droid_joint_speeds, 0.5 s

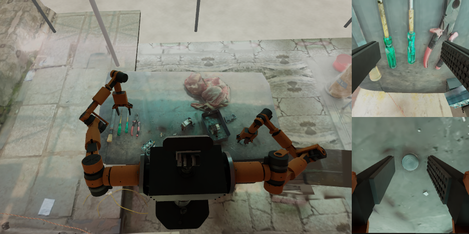R joints 136 -36 -130 -112 71 110 -121, 297 -423 25, 0 -1 -100, 26 96 0, 42. L joints -144 -71 143 -63 -61 110 -34, 504 399 93, -35 0 -94, 1 -100 -1, 71. Camera -156 39 1322, 46 0 -89, -3 -100 -1

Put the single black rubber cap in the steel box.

[-0.07, -0.02, 0.06, 0.01, -0.05, 0.01, -0.04, 1.00, 0.00, 0.00, 0.00, 0.00, 0.00, 0.00, 0.00, 0.00]
